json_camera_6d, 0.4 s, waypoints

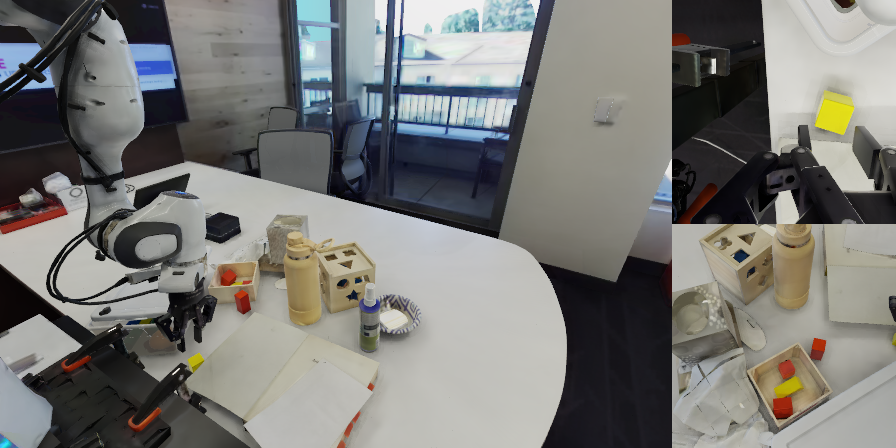R -334 268 751, -9 95 30, 55 -20 81, 39. Camera 658, -2 -89 -45
{"arm": {"position": [-0.334, 0.268, 0.751], "rotation": [-0.828, -0.236, 0.509, 0.554, -0.202, 0.807], "gripper": 0.039}}

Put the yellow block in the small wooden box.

{"arm": {"position": [-0.333, 0.320, 0.778], "rotation": [-0.824, -0.239, 0.513, 0.559, -0.202, 0.804], "gripper": 0.058}}
